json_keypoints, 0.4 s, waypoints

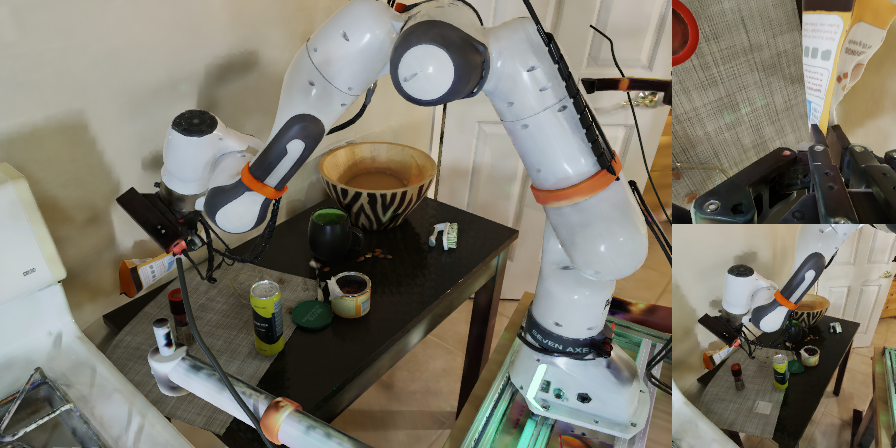R 723 186 152, 43 -8 -90, 90 -6 44, 10. Camera -83 789 778, 48 -71 -52, -83 -56 -1
{"arm": {"points": [671.0, 195.3, 259.8, 709.4, 186.9, 145.5, 736.0, 185.0, 158.4]}}

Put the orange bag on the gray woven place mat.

{"arm": {"points": [680.2, 202.7, 221.3, 721.1, 191.9, 108.3, 742.3, 190.3, 118.6]}}
